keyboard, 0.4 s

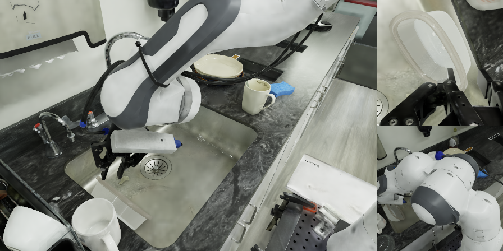R -169 488 385, -34 92 -21, -83 -40 -38, 35. Camera 542, 3 64 77, 100 -5 0

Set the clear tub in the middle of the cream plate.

> a1 f6 s2 k3 q15 j5
